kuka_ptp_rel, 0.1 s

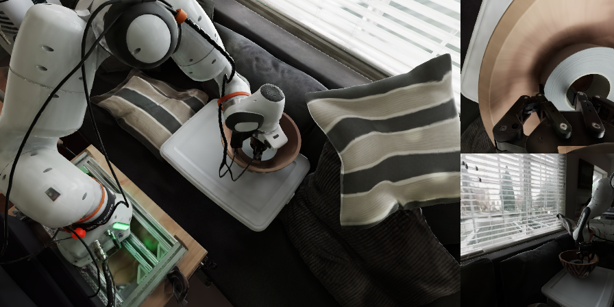R joints 6 47 -22 -117 32 154 18, 507 -186 239, -8 -2 -100, 85 52 -8, 44. Camera 110 -396 1119, 34 30 -89, 66 -75 0

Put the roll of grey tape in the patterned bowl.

PTP_REL {A1 0.07, A2 0.00, A3 -0.08, A4 0.05, A5 -0.08, A6 -0.12, A7 0.10}
GRIP(57.2)
